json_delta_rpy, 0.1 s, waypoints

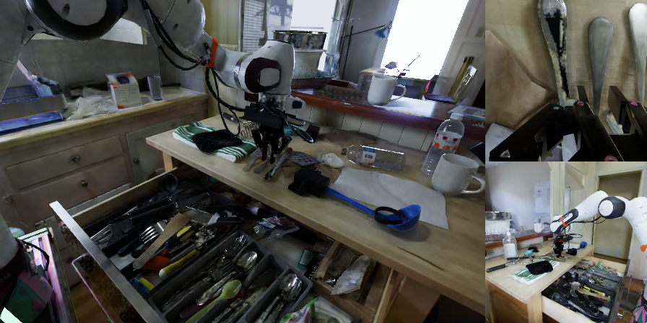R 695 -49 25, -2 -1 -100, -23 97 0, 25. Camera 151 -533 402, 58 66 -48, 76 -65 3

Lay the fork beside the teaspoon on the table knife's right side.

{"arm": {"position": {"x": -1.8, "y": 2.6, "z": -7.7}, "rotation": {"roll": 0.3, "pitch": -1.3, "yaw": 0.1}, "grip": 0.30}}
